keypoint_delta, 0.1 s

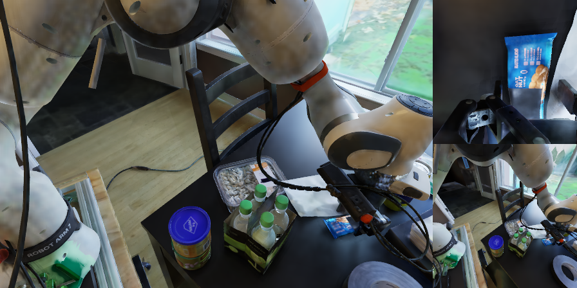R 321 576 355, -2 100 -1, -26 0 97, 66. Camera 593, -2 66 75, 100 2 0

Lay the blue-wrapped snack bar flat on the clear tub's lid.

R504504499503499505505500496
